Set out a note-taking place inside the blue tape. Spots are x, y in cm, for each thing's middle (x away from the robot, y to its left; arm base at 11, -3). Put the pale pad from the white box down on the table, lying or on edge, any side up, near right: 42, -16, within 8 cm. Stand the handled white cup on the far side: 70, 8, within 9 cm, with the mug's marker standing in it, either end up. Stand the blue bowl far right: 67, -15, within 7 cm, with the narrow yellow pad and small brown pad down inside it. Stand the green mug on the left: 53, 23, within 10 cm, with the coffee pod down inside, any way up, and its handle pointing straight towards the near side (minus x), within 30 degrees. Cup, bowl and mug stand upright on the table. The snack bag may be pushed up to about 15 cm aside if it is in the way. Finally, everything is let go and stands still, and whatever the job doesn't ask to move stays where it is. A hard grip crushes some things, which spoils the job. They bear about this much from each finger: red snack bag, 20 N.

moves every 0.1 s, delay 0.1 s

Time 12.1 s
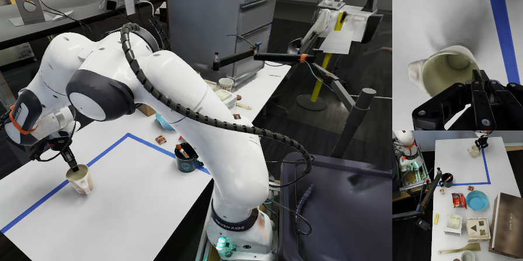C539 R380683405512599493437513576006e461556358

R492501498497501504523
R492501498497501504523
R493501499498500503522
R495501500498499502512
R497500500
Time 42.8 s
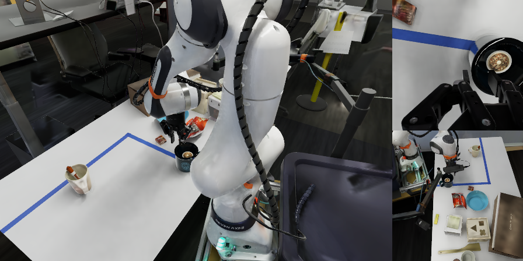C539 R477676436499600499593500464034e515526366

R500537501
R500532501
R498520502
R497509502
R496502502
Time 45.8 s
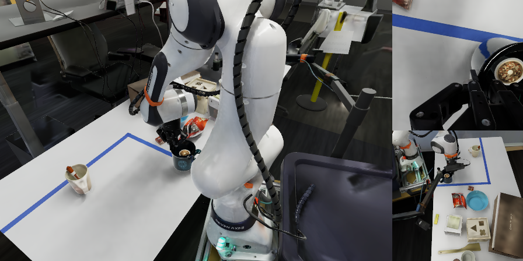C539 R474678430500600499594499465012e514526365

R499502501
R499502501
R499502502
R499502502
R500502502
R493494496
R485486491
R466484480501503500490
R450483470500505500490
R435489459500507501490
R428496454500508500490
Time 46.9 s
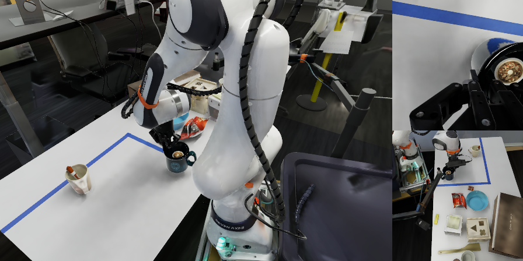C539 R463676423500600500592500462012e512526363

R428499450500509500490
R429501449499509500490
R431501448499509499490
R433502447499509499490
R434503445499510499490
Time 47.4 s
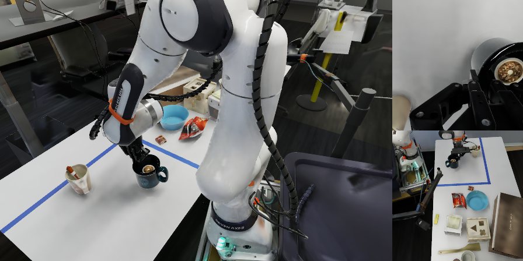C539 R437675402499600501588501452012e506526359

R434503443499510499490
R436504440499510499490
R437505439499511498490
R439505436498511498490
R440505435498512498490
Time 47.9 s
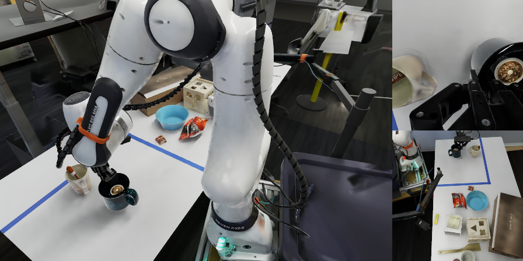C539 R414675379499600501581501442012e497529357

R443504435499513499490
R445503436499513498490
R455511446499512498490
R463519456499510498490
R475528474499507498490
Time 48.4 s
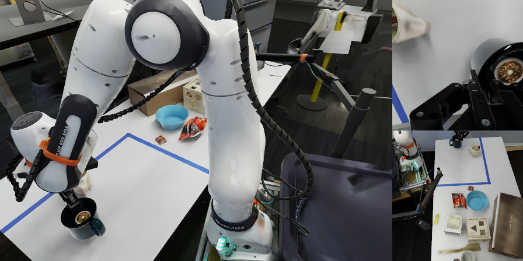C539 R396676354499600500572501430012e486534355

R485534487499504498490
R491531497499503499490
R492526501
R493516500
R493508498
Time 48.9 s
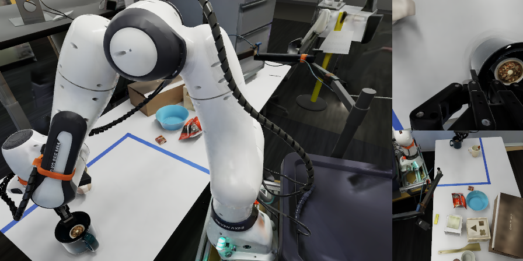C539 R395685353501600500570499428012e479538355

R493503497
R494502496
R495502497500500501522
R496503497500500500522
R497503498500500500522
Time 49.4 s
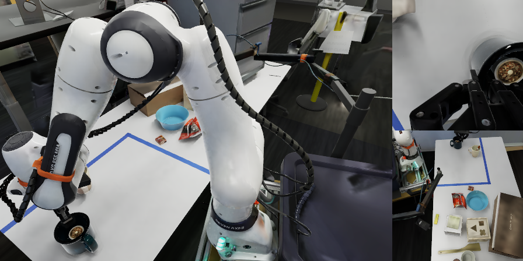C539 R393685352500600500570500428026e478539356

R499504499500500500513
R502505500
R503505501
R502504501
R501502500
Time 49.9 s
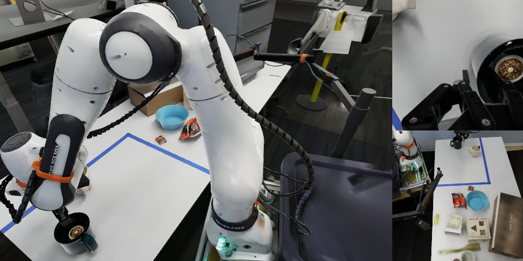C539 R393686352500600500569500428034e477539355

hold
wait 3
R500491500
R500482500
R501470501
R503459501
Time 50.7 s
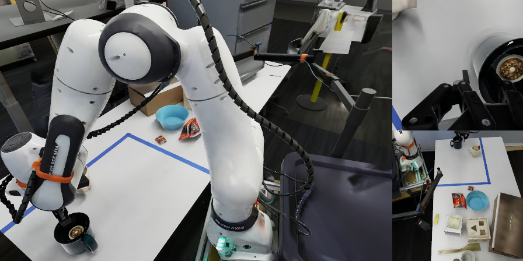C539 R392685352499600500570501428034e478538355

R512456510501500497500
R519456518502500495500
R532468539505500493500
R543480557507500491500
R554493573509500489540
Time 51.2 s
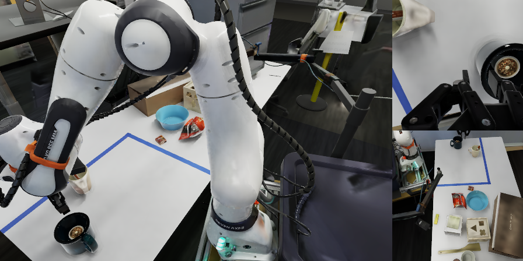C539 R395673361503600506568503427034e485534355

R560501580510500488540
R562503580510500487540
R562502578510500487540
R561499575509500487533
R561496574508500488524
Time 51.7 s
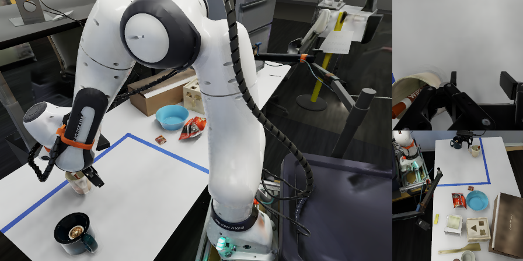C539 R414676393517596521567504426074e489533359

R562494572508500488514
R563493572507500488505
R565493571507500488500
R565493570507501487500
R565493569507501487500
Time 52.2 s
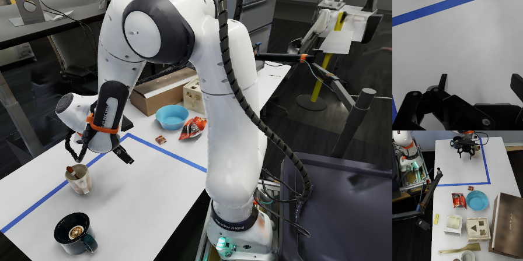C539 R437675425532589533566504425089e491533365

R564494568507501487500
R564495567506500488500
R564497567506500487500
R564496568506501487500
R563496569506501487500
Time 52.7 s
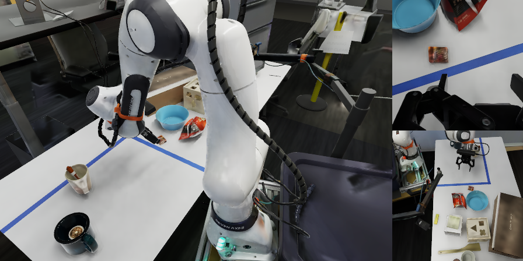C539 R460673452544579542565504424089e492534371

R563494570507500487500
R563493570507500487500
R564492569507500487500
R564492568507500487500
R564491567507500488500
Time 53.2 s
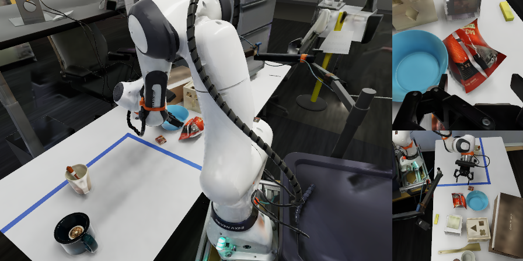C539 R485668478556566550565502424089e492538379

R564491567507500488500
R564490567507500489500
R564490566507499490500
R563490564507499490500
R563490562507499490500
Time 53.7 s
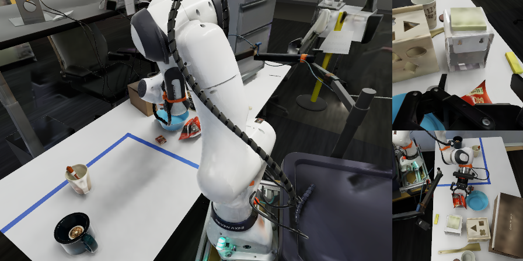C539 R509662502564552557566501425089e491543387

R554492554506499492500
R545495546505499493500
R527499530503499496500
R513503518
R504505508
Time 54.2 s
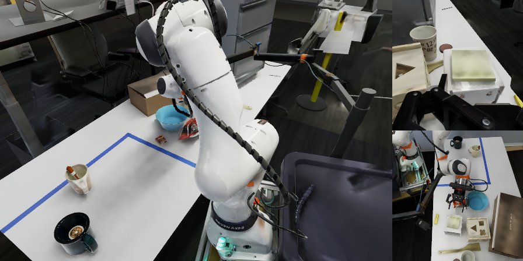C539 R522659515566544561568500426089e490547394

R501505504
R501504502
R501503502
R502503501
R502503501
R502503501
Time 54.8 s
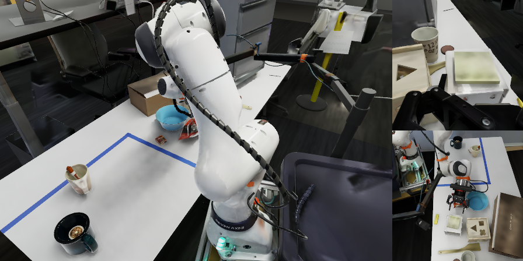C539 R522659516566543561568500426089e490548395

R501502500
hold
hold
hold
hold
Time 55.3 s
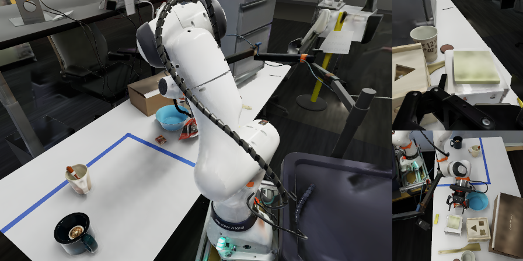C539 R523660516566544561568500426089e491550397

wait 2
R509505508500503500500
R517511516500506500500
R525517522499506500500
R529522526499505499500
R524520522498502499500
R517517517
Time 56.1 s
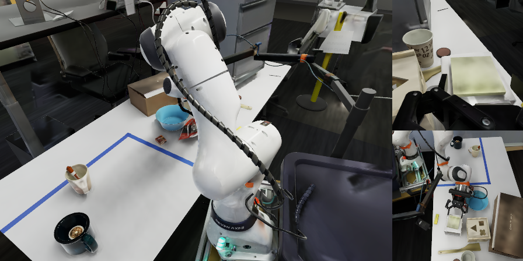C539 R532665523569544558564501423089e491554401

R507511511
R501505507
R498502504
R498501502
hold
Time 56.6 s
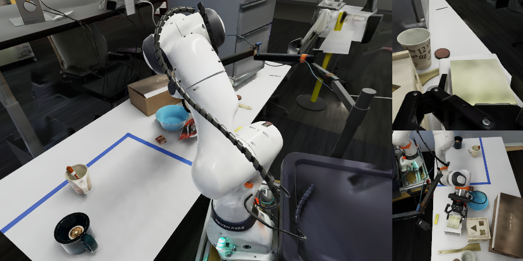C539 R533667525569544558564500423089e491557404

hold
R500501500499501500460
R500501500499501500460
R500500500500500500460
R500500500500500500460
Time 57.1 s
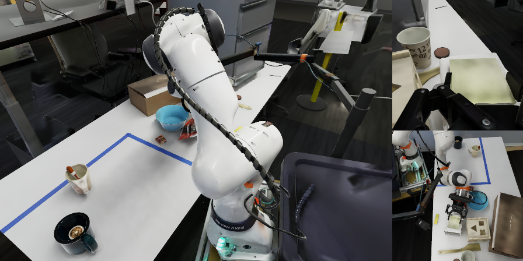C539 R533667525569544557563500423077e491558404

R500500500500500500460
R500500500500500500460
R495494499
R491488497
R484479496
R478471493
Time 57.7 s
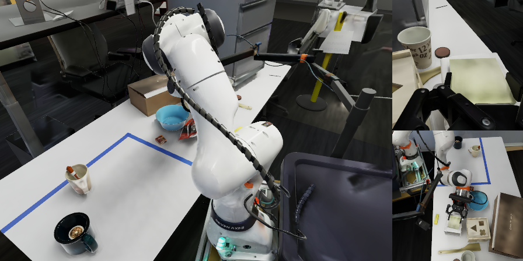C539 R531666526569545557564499423077e491557404

R483472493
R490477491
R497484490
R502490489
R503492488
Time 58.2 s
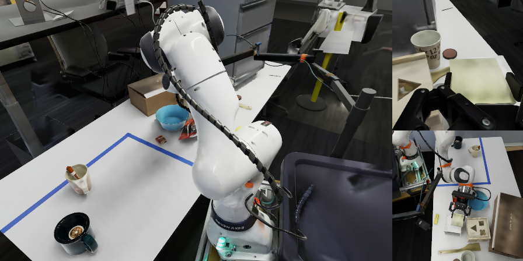C539 R526661526568545558565500424077e490555401

R503492488
R501492490
R499493492
R499495495
R499498498
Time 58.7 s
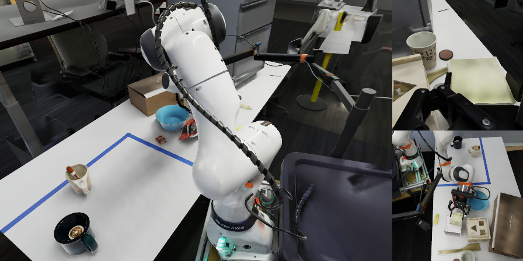C539 R527659524569545557563500423077e491553400

hold
R501502502
R501502502
R500501503
R500501503
R500501503
R500501503
R500501503
R500501503
R493501492501501499490
R486501481501502499490
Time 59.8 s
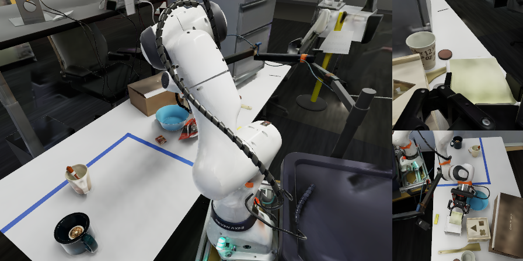C539 R526659523570544556563499422077e490552398

R473503459501504498490
R462505439501506499490
R455508423501506500490
R454510414501506501490
R458511411501505501490
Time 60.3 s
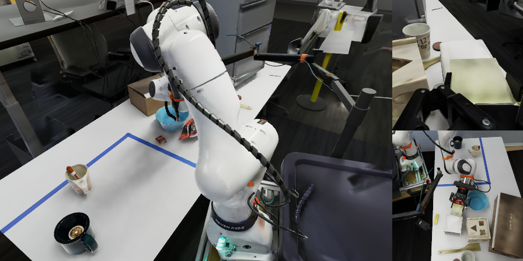C539 R513663506574541553559497420077e485550392

R462512411501505502490
R465511412501504502490
R466510413502503502490
R467509414502502502490
R468509414502501502490
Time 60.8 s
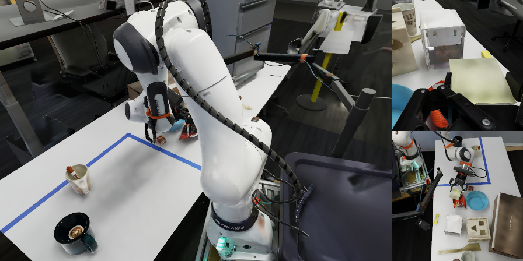C539 R497670474576541550556496418077e480546381

R470513415502500502490
R471516416502499502490
R473521418502498503490
R475524420502497503490
R477526421502497503490
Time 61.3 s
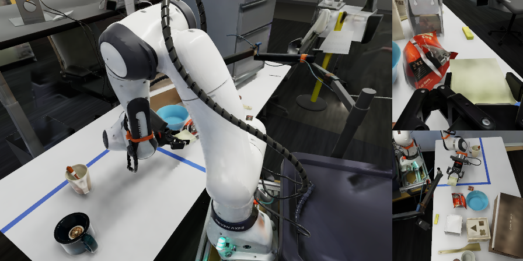C539 R484679442574542552559496419077e475545371

R479529423503496503490
R483536433503496503490
R486543442503497503490
R493543464502499502490
R497543481
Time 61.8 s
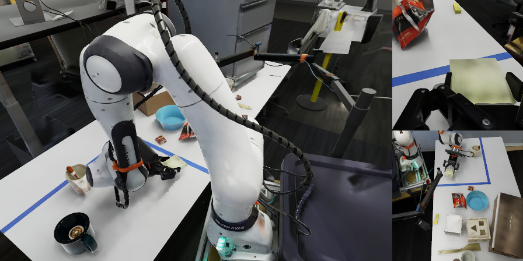C539 R477691416570543557564497424077e468549363

R499536496502501502490
R499529503502502503490
R498519504502502503490
R498512505502502503490
R498507504502502503490
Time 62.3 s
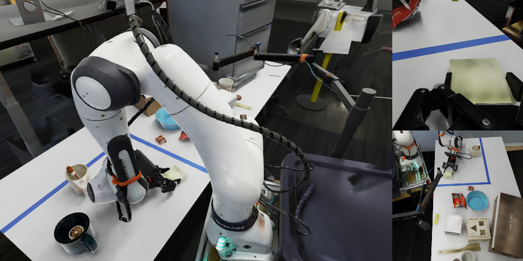C539 R477700414570543557565497424077e462556363

R499505504502502503490
R500504503502502503514
R501504503502502503512
R501504503501501502512
R501504502500501502507
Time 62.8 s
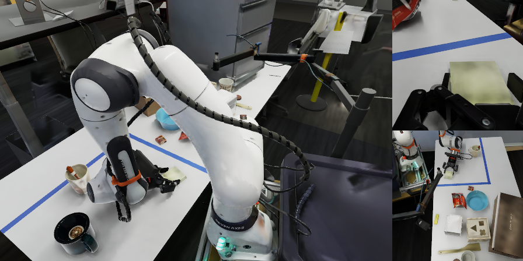C539 R477700415570543557563499423089e461556363

R500503501
R500502501
hold
hold
hold
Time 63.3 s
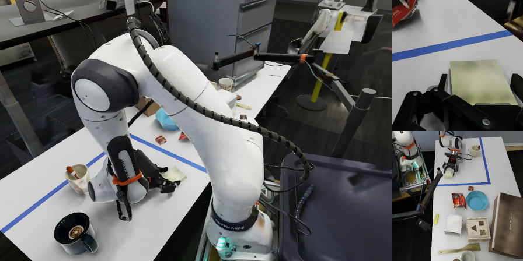C539 R476701415570544556563500422089e461556363

R494496496
R488493491
R480487484
R475481478
R478475479500504501500
R483471483499507503500
R500471498497518510500
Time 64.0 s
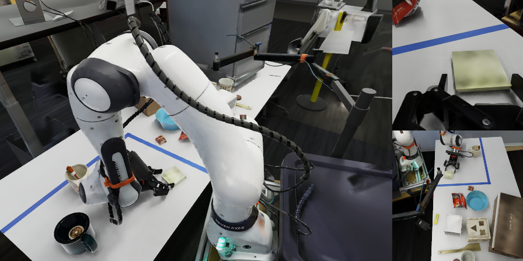C539 R469699409570547553559503419089e464553364

R517472511496527516500
R535476526497536522500
R547481535498543528500
R553485536501546530460
R552487532504548531460
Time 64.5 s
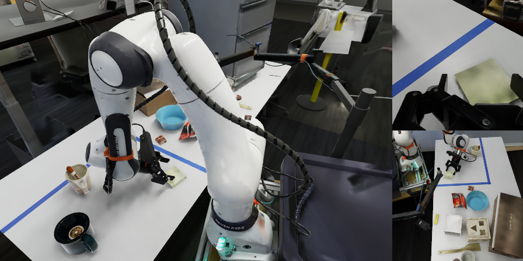C539 R481694423571568518512514402081e477545372

R549488527509548530460
R544489524512548528470
R544489523515548527480
R544489524517549526490
R546488527520549524500
